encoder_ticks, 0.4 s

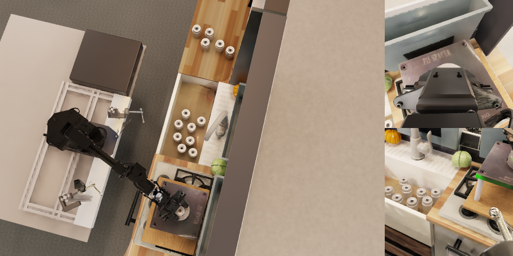R joints -23 3 18 -1 31 2, 365 -152 169, 58 -26 -78, -41 -91 0, 34. Camera 399 -114 1241, -5 20 -98, 97 24 0
1787,2086,2248,2033,2405,2073,34

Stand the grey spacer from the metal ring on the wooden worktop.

1789,2067,2221,2040,2434,2065,0
